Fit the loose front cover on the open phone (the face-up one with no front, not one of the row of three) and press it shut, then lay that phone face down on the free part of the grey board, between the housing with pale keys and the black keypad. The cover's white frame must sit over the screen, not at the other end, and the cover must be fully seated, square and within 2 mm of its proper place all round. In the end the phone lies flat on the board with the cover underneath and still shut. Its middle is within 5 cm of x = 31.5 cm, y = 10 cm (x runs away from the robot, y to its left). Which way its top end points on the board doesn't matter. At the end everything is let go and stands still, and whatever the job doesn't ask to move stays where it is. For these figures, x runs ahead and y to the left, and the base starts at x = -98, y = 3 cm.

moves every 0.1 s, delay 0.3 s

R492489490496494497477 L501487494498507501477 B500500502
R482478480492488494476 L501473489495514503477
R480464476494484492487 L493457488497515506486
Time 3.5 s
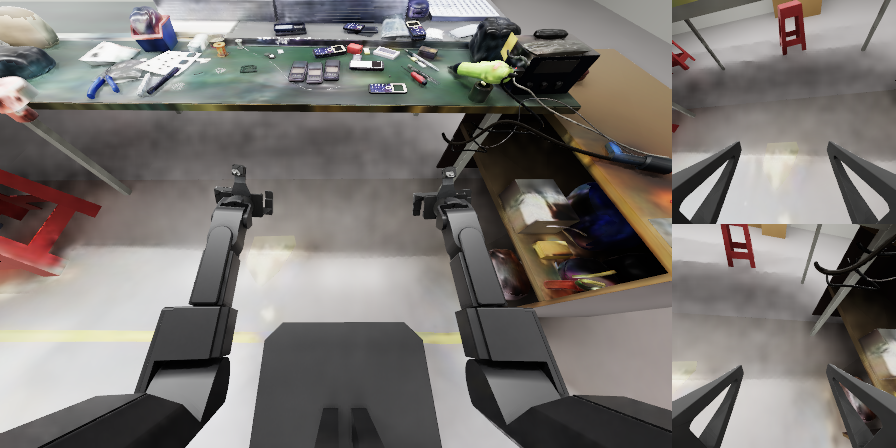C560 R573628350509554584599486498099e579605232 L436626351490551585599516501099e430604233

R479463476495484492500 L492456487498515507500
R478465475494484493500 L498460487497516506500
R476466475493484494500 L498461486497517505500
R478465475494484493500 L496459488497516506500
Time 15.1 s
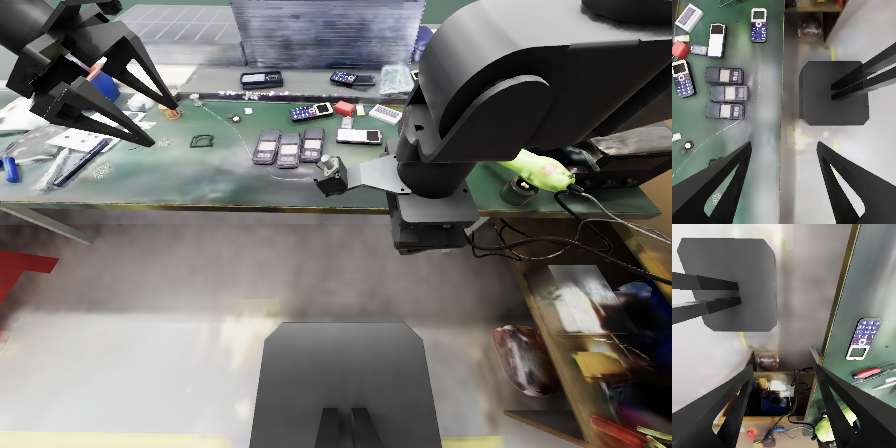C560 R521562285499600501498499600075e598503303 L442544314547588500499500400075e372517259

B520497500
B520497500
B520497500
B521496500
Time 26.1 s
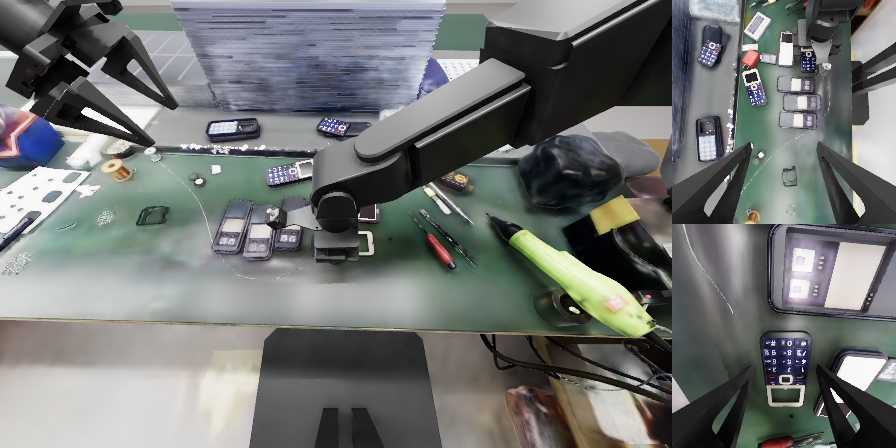C560 R499594293499600499497501600075e566509314 L442544314547588500499500400075e372517259

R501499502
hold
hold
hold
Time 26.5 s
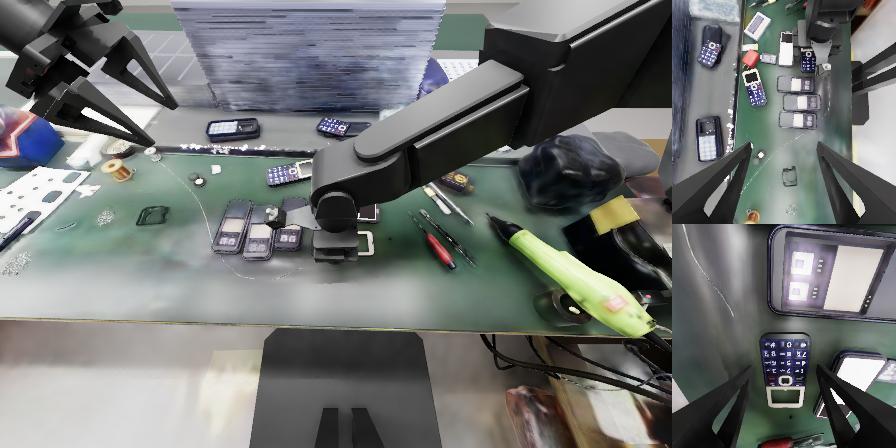C560 R499594293499600499497501600075e566510314 L442544314547588500499500400075e372517259

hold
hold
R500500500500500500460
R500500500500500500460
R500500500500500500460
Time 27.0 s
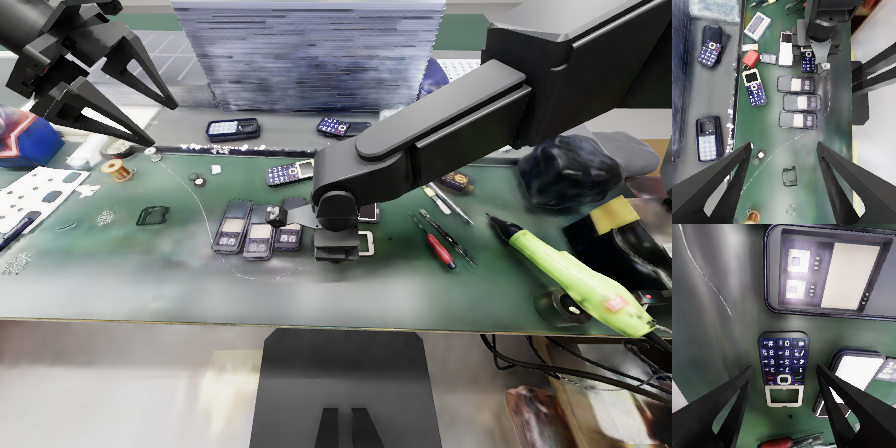C560 R499594293499600499498501600075e567510314 L442544314547588500499500400075e372517259

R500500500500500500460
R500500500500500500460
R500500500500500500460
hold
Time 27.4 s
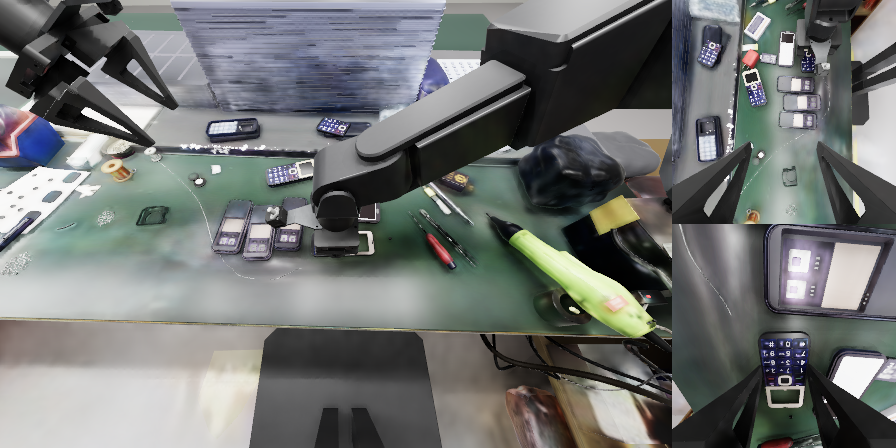C560 R499594293499600499498501600053e567510314 L442544314547588500499500400075e372517259

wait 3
R500488500
R500477500
R503468509500501501490
R507465521501502501490
R511477531501505501490
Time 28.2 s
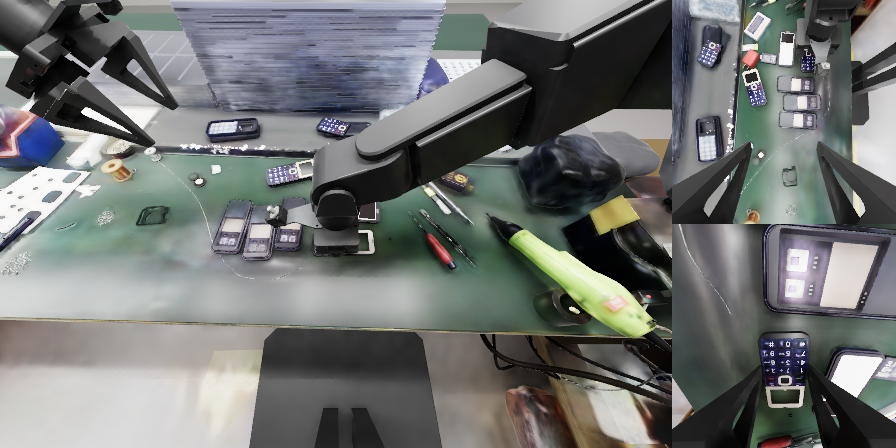C560 R499592294499600499498501600053e568509313 L442544314547588500499500400075e372517259

R509491532502506501490
R508498529501506500490e508489496
R506498519500504499490e502488497
R506499518501503498490
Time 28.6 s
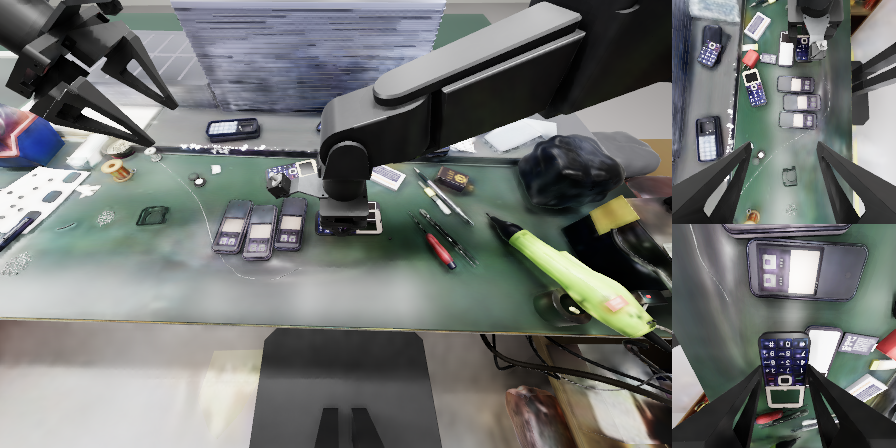C560 R502583301498600499501501600053e574502312 L442544314547588500499500400075e372517259

R504502514501502500490
R505504513500503500490
R505504510
R504503509
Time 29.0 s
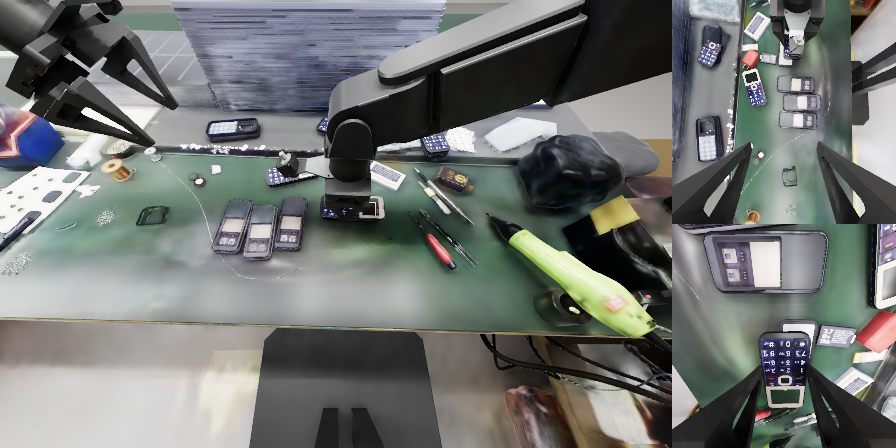C560 R504583308498600499505501600052e576501311 L442544314547588500499500400075e372517259

R502505505
R500508502
R500510500
R499507498
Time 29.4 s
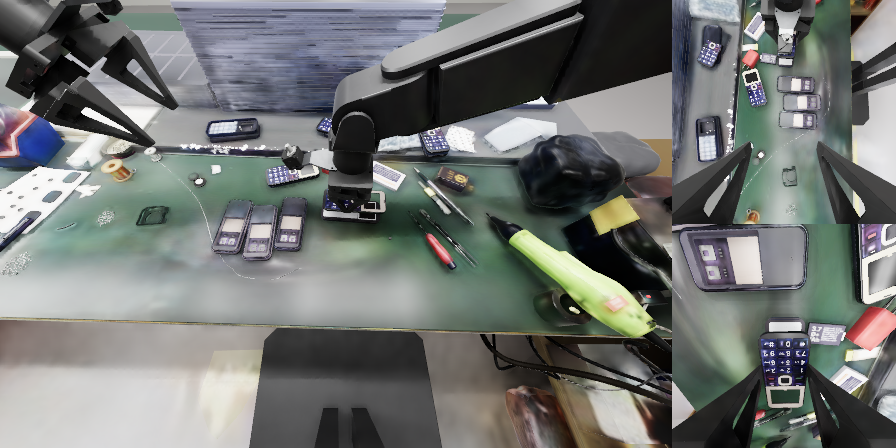C560 R505584312497600500507500600052e577501311 L442544314547588500499500400075e372517259

R499503499
R499501499
hold
R499501498
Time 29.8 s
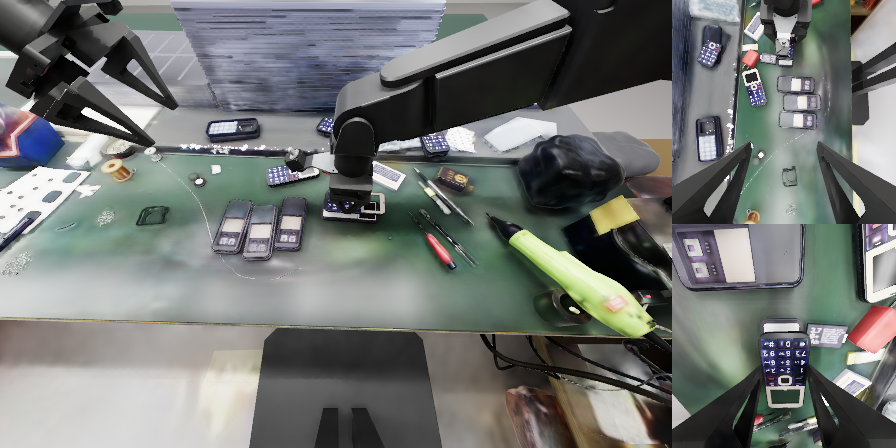C560 R506586313498600499508501600052e577502311 L442544314547588500499500400075e372517259

R499501498
R499501498
R499500498
R498500499
R498500499
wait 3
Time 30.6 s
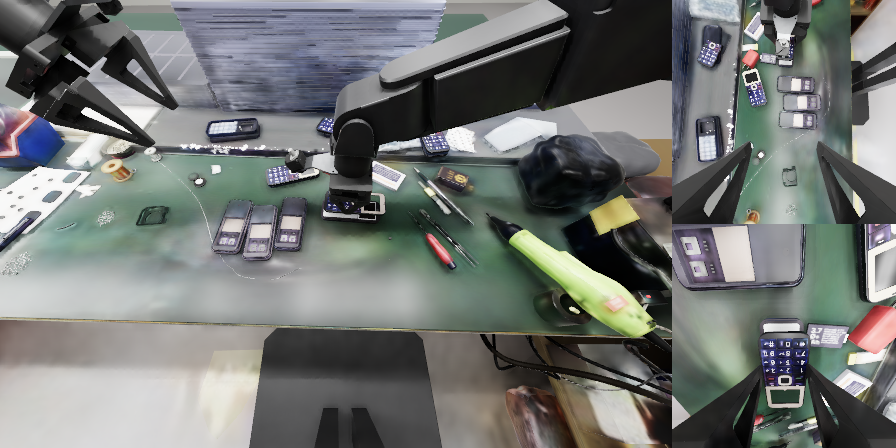C560 R505586313498600499508501600052e576502311 L442544314547588500499500400075e372517259

hold
R498502499500502499490
R495504499
R495508497
R498510498
R501508500
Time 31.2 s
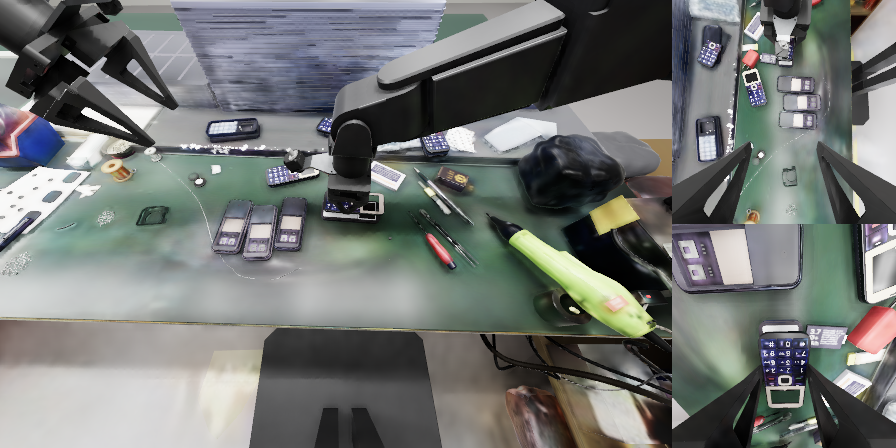C560 R505587313498600500509500600052e576502311 L442544314547588500499500400075e372517259

R500506500
R500506500
R500507500
R500508500
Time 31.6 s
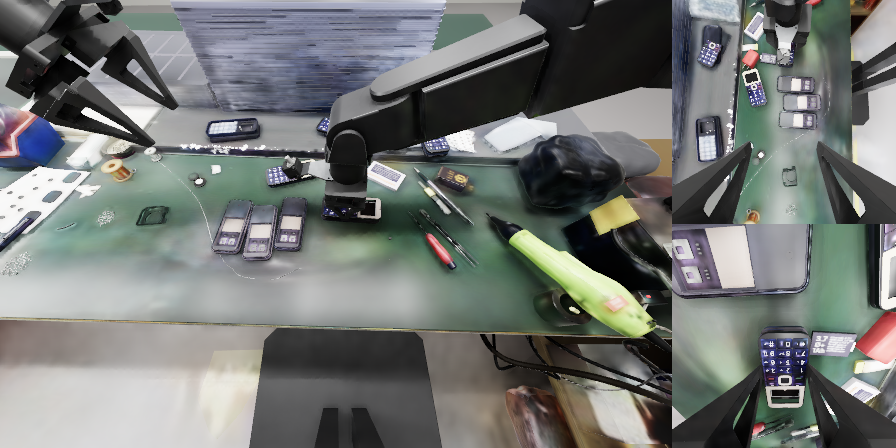C560 R504589312499600499509501600052e574504312 L442544314547588500499500400075e372517259

R501511499
R501511499
R501511499
R501507499e501509501
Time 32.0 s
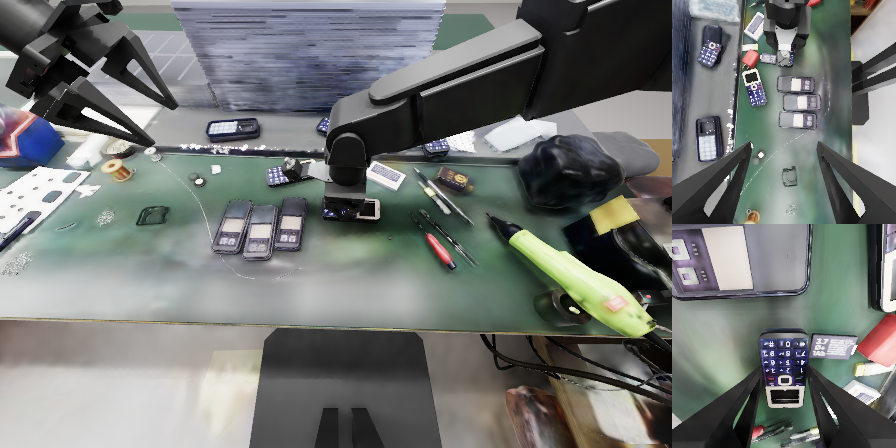C560 R504590312498600500509500600052e574505312 L442544314547588500499500400075e372517259

R501507499e501509501
R501507499
R502507499
R502507499
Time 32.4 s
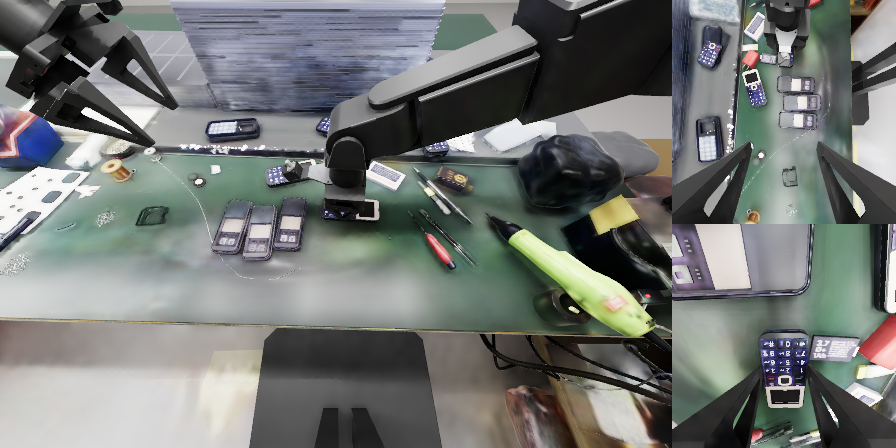C560 R504591312499600501508500600052e573506312 L442544314547588500499500400075e372517259

R502507499
R502507499
R502507499
R502507499
R502507499
R502507499
R502507499
R502495499 L507499501500500494500
R502483499 L515498503500500488500
R500469501500501504490 L515500505500500488500
R497458504502500509490 L514502505499500488500e501498502
R500464504501501509490 L511502505500500491500e501494503
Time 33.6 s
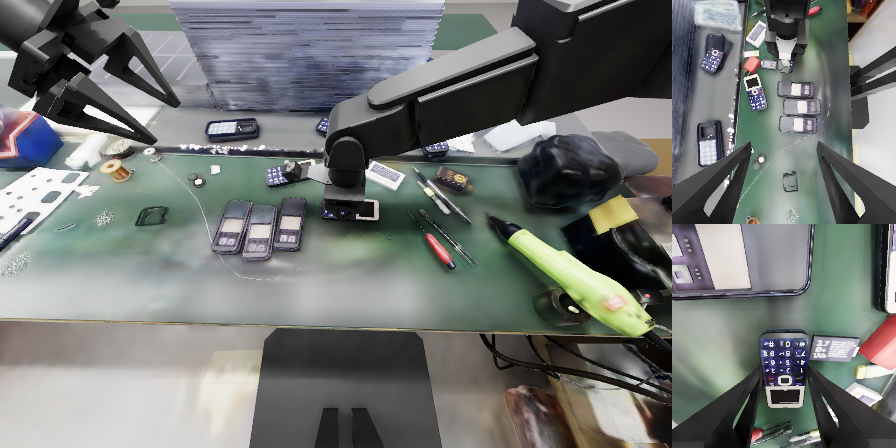C560 R504591312499600500509500600052e574506312 L445543314553585500499500400075e372517259

R501471504501500512490 L508503504499499493500
R499472503500499517490 L513499505500499489500
R500471505501500520490 L515500506500500487500
R501473507501501520490 L516502505499500486500
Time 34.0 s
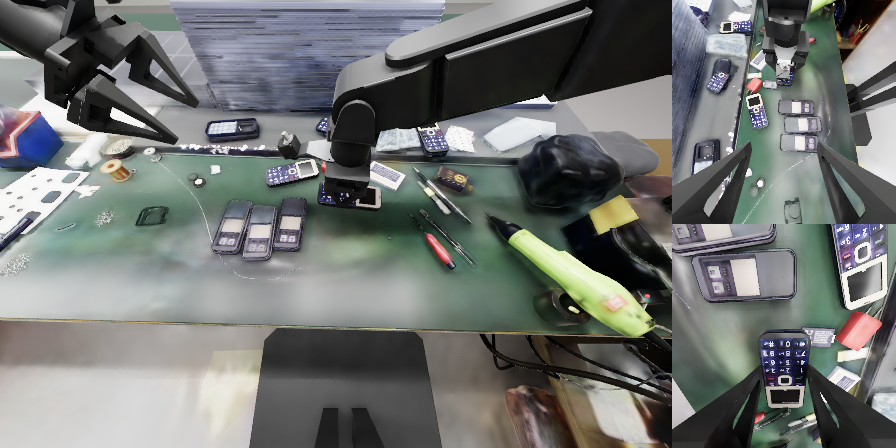C560 R502580313490599501509500600052e580501310 L451543315566575499499500400075e373518260

R500476504501500519490 L518502506499500487500
R499477504501500519490 L518501505499500487500
R500479503500500519490e531518487 L518501506499500486500
R500478504501500519490e529520487 L518501506499500486500
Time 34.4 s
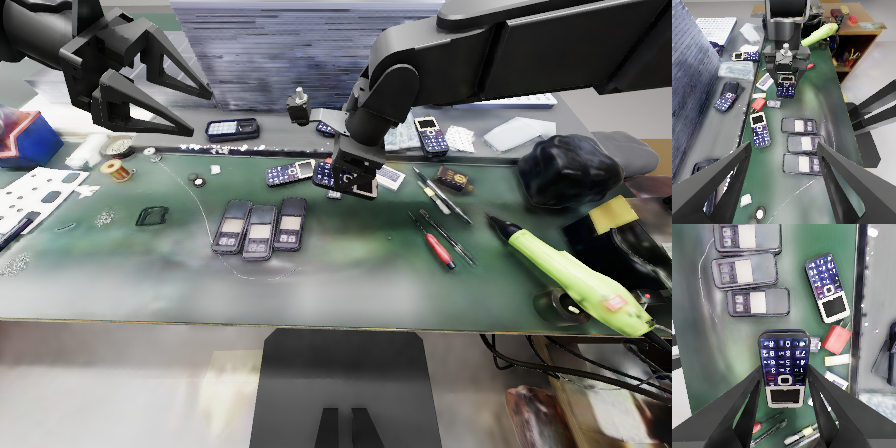C560 R501570315464593502507501600052e592502306 L457541317578562500500501400075e373521261

R500478505500501519490 L518502506499500486500
R501477506501500519490 L518501505499500486500
R501477507501500519490 L518501505499500486500
R502479508501501519490 L518501506499500486500
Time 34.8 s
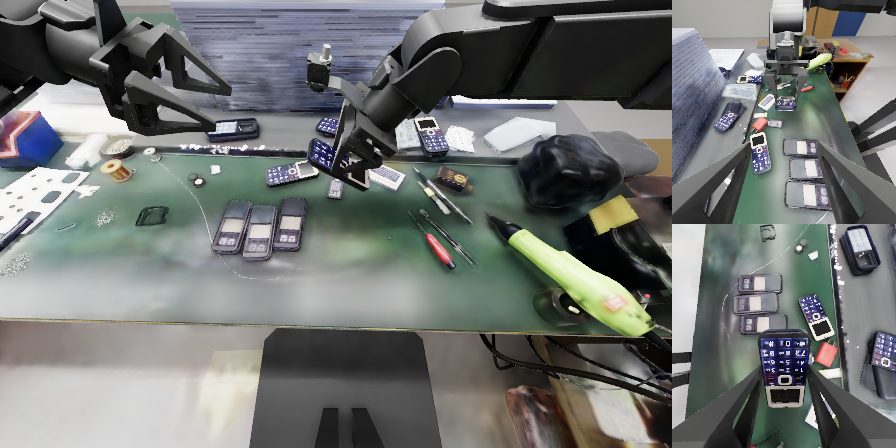C560 R499562317440580501505502600052e602507301 L464541318589545500500501400075e375527263

R502479510501502519490 L518501506499500486500
R502478510500502518490 L518502506499500486500
R502478511501502518490 L519501505499500486500
R502478511501501519490e512521491 L520501506499500486500
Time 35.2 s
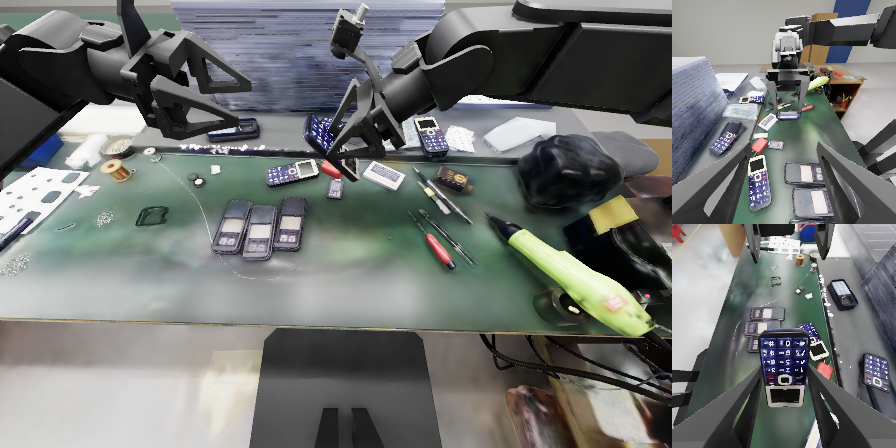C560 R497554317421561500501502600052e609513297 L471540320596527499499501400075e377535265

R504480510501501518490e510523491 L523501505499500487500
R504481511500502517490 L523501505498500488500
R504485509500502511490 L516501503499500492500
R504486509501502510490 L512502503499500497500
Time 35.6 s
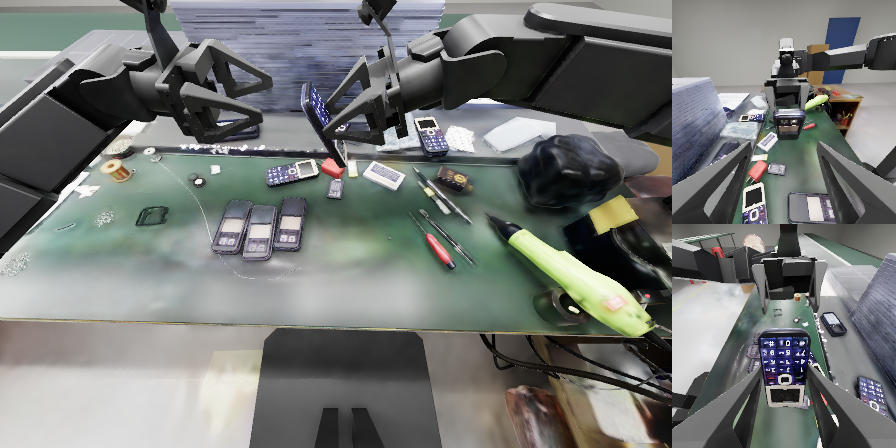C560 R496545319407538499499501600052e612519295 L478539321600508499499502400075e382545268

R503486508501501512490 L510501503
R503488508500502511490 L512501501e509511504
R504492507500502507490 L510501499e507510503
R503491504501501506490 L507499499
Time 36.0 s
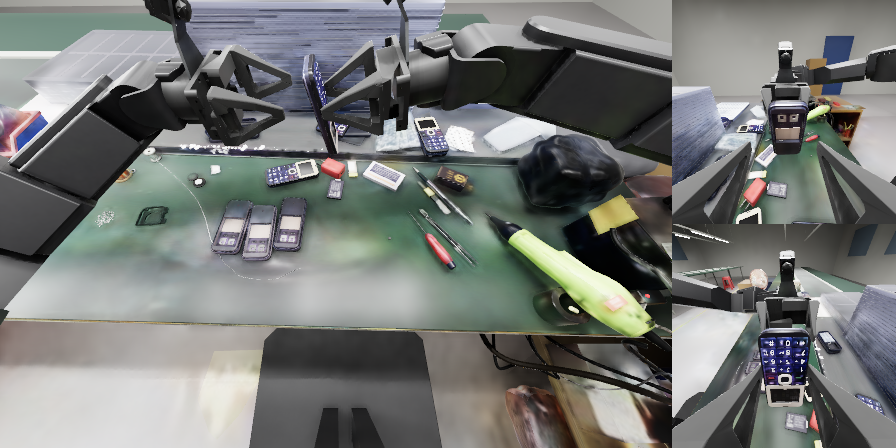C560 R495539321402520499499501600052e614524294 L484539322600500499499501400075e386551271

R502490505501501507490 L504501499
R502490505501501507490 L505501499
R502491506501501507490 L506501499
R502490505500500507490 L507501498
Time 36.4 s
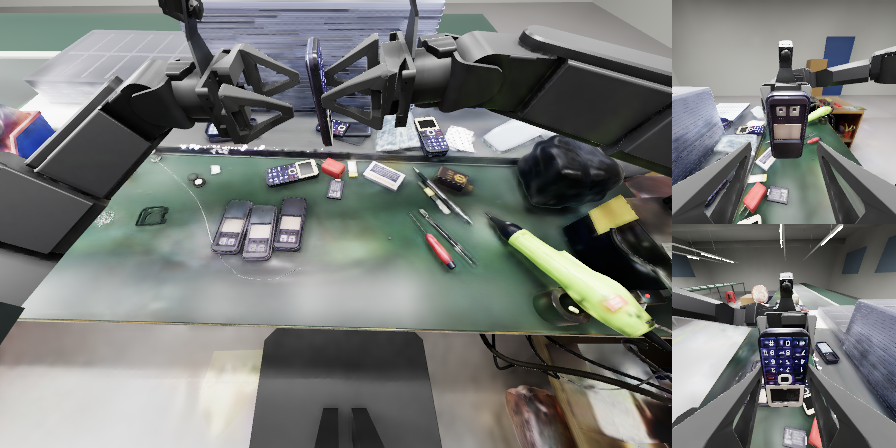C560 R496536322400510500500500600052e614527293 L487539323600499499499500400075e388553272

R501494504500500504490 L505501498
R500496502 L504501497
R500496501 L503501497
R500496501 L503501497
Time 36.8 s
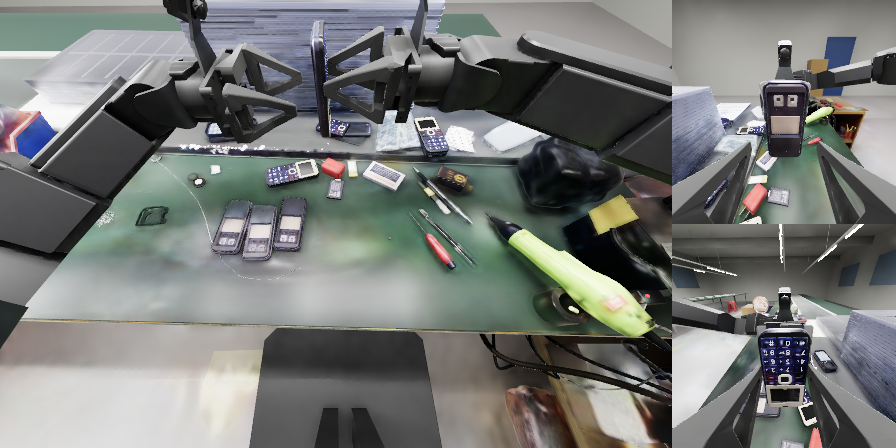C560 R496534323400501500500500600052e614529293 L488539324600499500500500400075e388553272

R500496501 L504501497
R500496501 L503501497
R500498500 L502500497
hold
hold
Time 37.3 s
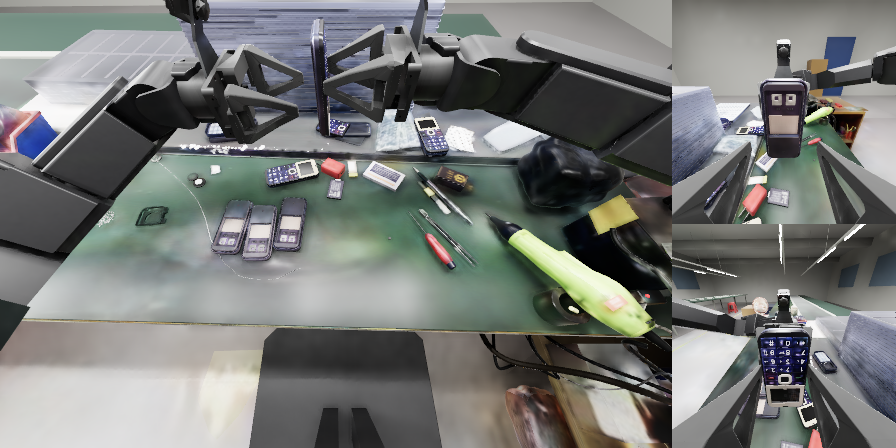C560 R496533324400501500500500600052e614529293 L488539323600499499499500400075e389554273

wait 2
L505502502500499499500
L510503503
L510501500
L509500500
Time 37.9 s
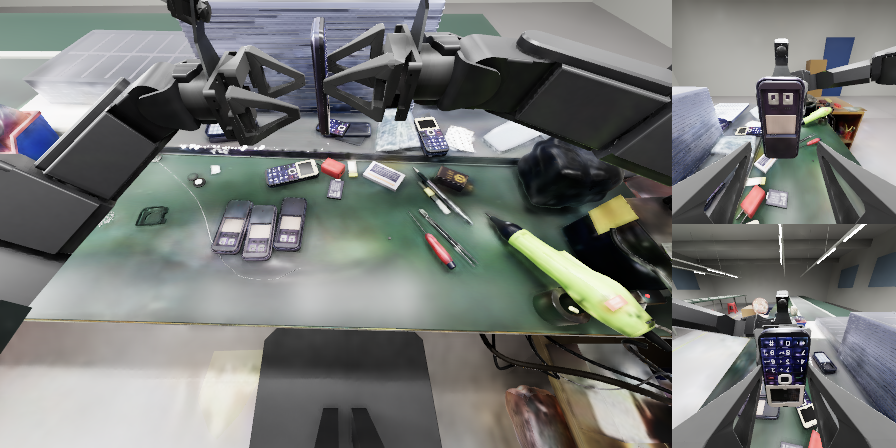C560 R496533324400500500500500600052e614530293 L489539323600499499499500400075e389554273

L507501501
L509501500
L508500500
L508500500
